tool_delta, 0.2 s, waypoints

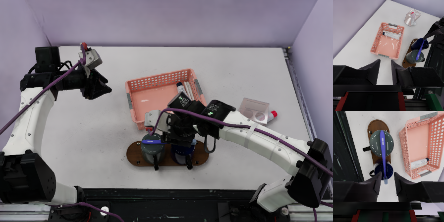R 27 780 377, -47 85 22, 6 -22 97, 42. L -203 687 518, 80 41 43, 47 0 -88, 33. Camera 952, -1 86 52, 100 1 0

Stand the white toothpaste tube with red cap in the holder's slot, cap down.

R473520471493495527501 L500500500500500500501
